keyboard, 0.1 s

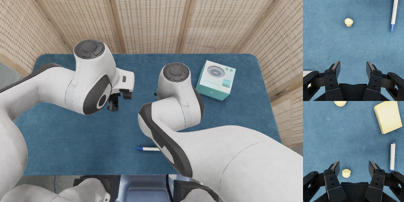R 65 697 219, 0 100 -1, -11 -1 -99, 57. L -140 636 243, 0 100 -1, -2 -1 -100, 51. Camera 867, 1 93 35, 100 -1 0

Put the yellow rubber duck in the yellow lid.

R> a5 f4 w3 x5 L> a6 r5 s1
